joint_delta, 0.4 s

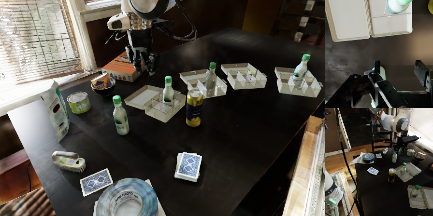R joints -18 27 22 -108 -16 133 -70, 633 28 212, 1 -3 -100, -99 10 -1, 56. Camera 195 495 546, 49 -63 -60, -80 -60 -3

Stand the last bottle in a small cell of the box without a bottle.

R569567496595501468608501
